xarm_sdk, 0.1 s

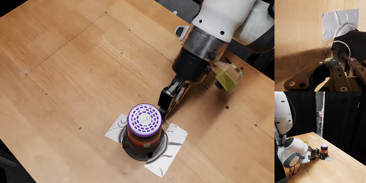R 598 104 28, 67 11 -73, 73 10 68, 12. Camera 796 236 597, -31 -34 -89, -74 67 0
arm.set_servo_cartesian([597.7, 103.8, 27.8, 137.2, -0.5, 98.7])
arm.set_gripper_position(114)

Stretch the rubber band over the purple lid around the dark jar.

arm.set_servo_cartesian([604.2, 104.0, 21.3, 135.1, -0.1, 98.6])
arm.set_gripper_position(110)
